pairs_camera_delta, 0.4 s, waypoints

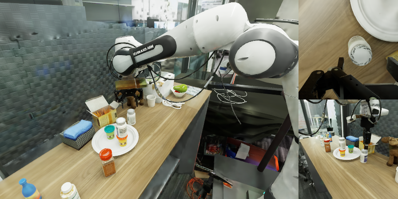R -103 36 789, 1 87 49, -98 11 -18, 67. Camera 530, 0 -87 -49

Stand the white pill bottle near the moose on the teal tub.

position x=+5 y=+39 z=+18 rotation rx=+0.5 ry=+0.7 rz=+0.6 grip=+1
